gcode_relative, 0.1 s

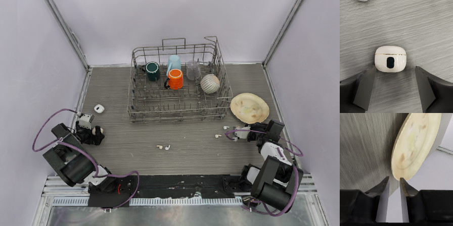R 273 -405 52, 76 8 -64, 64 0 77, 20. L 254 417 29, 74 -27 -61, -30 -95 5, 68. Camera -172 10 941, 51 2 -86, -1 -100 -3

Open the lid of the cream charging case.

T1 G91 G1 X0.0 Y0.0 Z0.0 A0.0 B0.0 C0.0 S19.8
T2 G91 G1 X1.8 Y-0.1 Z-3.8 A0.2 B-0.2 C0.1 S68.8
